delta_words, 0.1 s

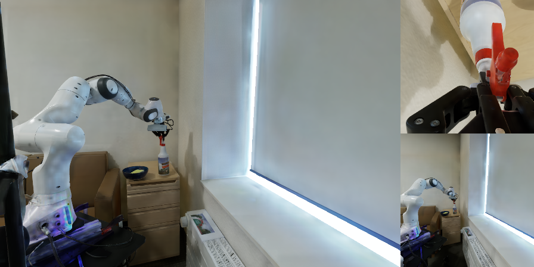R -289 234 1522, 6 86 51, -99 0 10, 17. Camera 528, 0 12 99, 100 -2 0

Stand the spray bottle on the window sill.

R left 1 up 22 away 1 tipaway 0 close 16
